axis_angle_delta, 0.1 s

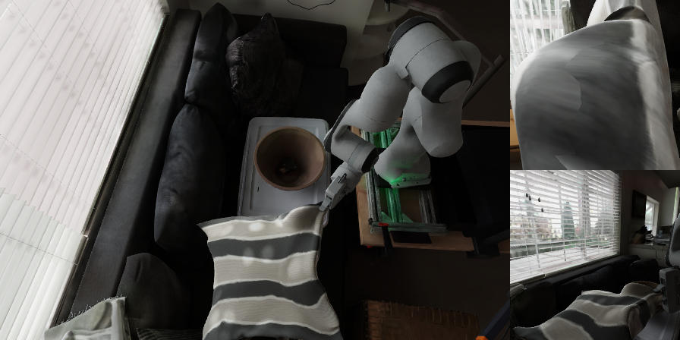R 303 236 474, 57 80 -20, -15 -14 -98, 26. Camera 502 634 1547, 4 -45 -89, -100 -7 -1

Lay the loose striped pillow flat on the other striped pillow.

position: -1.8 2.5 -2.1; rotation: 0.78 0.01 -0.62 0.8; gripper: 0.0
